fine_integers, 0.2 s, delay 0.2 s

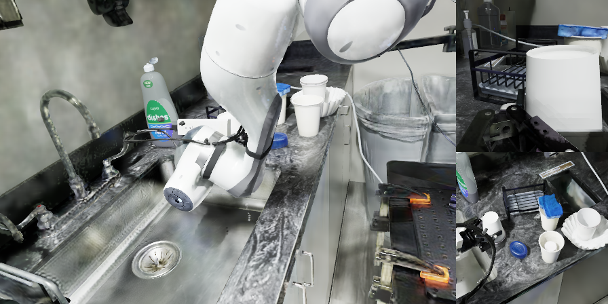R 610 -218 60, 3 -100 -1, -100 -3 0, 75. Camera 265 538 428, 39 -79 -47, -92 -37 -15
61035,-21814,6022,12381,-11989,12296,7519

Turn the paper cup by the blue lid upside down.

60487,-21737,5718,12157,-12033,12116,7560
